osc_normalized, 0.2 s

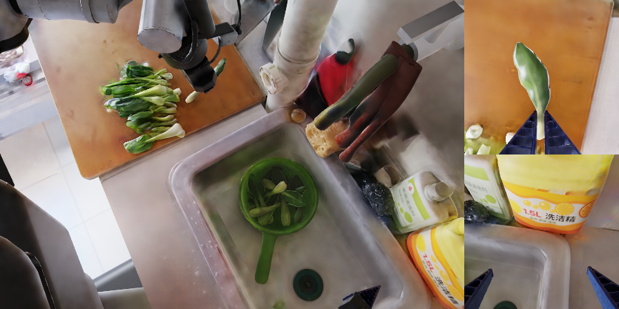R 437 -217 252, 80 13 -59, 17 -99 1, 103. L 372 368 164, 21 2 -98, 9 -100 0, 10. Camera 227 -32 854, 17 30 -94, 87 -49 0

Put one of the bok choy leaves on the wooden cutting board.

[0.000, 0.000, 0.000, 0.000, 0.000, 0.000, -1.00, 0.004, 0.002, -0.059, 0.000, 0.000, 0.000, 0.90]
